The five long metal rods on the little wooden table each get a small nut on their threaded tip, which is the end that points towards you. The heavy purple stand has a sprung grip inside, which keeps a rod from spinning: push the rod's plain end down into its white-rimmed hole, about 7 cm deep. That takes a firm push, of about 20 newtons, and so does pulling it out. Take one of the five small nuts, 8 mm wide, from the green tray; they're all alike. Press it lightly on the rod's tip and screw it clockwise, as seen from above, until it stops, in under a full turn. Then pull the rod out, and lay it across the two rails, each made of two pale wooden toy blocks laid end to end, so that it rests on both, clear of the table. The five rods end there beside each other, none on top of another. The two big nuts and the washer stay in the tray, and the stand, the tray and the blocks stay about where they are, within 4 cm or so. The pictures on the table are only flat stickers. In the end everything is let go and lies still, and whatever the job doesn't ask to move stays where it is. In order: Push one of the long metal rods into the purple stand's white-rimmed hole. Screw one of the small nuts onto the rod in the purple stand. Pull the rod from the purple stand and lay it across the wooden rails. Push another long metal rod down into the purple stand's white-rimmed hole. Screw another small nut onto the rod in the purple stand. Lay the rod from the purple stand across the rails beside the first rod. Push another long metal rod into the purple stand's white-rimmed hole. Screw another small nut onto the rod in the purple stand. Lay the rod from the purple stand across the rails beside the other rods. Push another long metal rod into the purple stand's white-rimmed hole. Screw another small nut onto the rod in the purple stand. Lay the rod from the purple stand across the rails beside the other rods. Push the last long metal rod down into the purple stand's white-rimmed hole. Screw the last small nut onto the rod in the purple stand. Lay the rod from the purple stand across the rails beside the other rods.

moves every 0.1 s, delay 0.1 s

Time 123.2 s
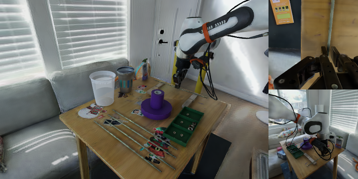C529 R561601441496600504437501422018e627500341

R472451454498502499505
R467451443
R470458444
R475466450
R480471456
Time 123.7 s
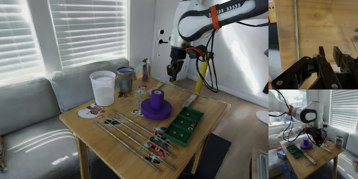C529 R549586427496600504437500422023e632498338

R490481469
R489483470499502498500
R487484468499502498500
R483482462499502498500
R487485469499502498500
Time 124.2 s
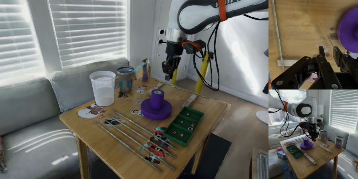C529 R541578416496600503437500423023e634497336

R486486467499502498500
R485488466499502498500
R481488461499502497500
R486490468499502497500
R485493467499502497500
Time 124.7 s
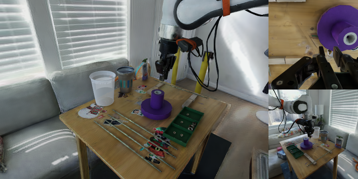C529 R532574404496600502436499423023e633497334

R483496467500502498500
R480498463500502498500
R484499470500502497500
R483502469499502497500
R481505468499502497500
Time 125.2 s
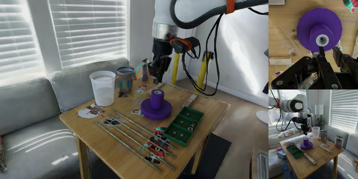C529 R524572390497600502436499423023e632497332

R477508464499503497500
R481507470499502497500
R480511469499502498500
R479514468499502498500
R476517465498503498500
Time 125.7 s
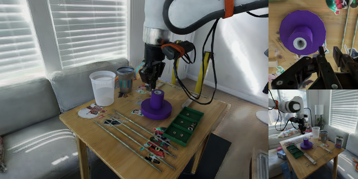C529 R517574381498600502436501423023e628498331

R479514471498503499500
R477518471498503500500
R476521471
R474525467
R479520472
